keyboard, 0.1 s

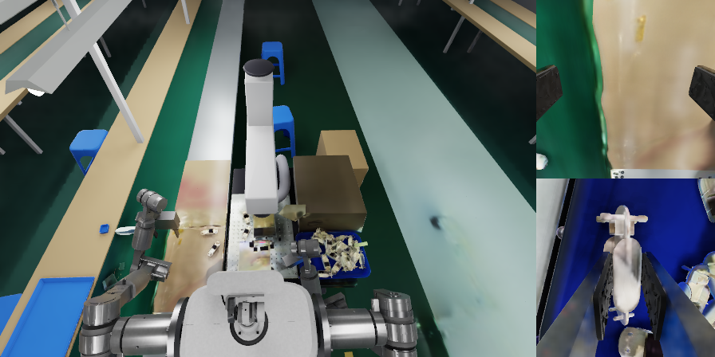R 191 1234 494, 28 93 26, 87 -35 34, 19. L -487 1152 575, -1 100 -3, 100 1 3, 94. Camera 1262, 0 78 63, 100 0 0

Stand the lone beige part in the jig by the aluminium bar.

R> a3 r12 s2 i2 q1 x2
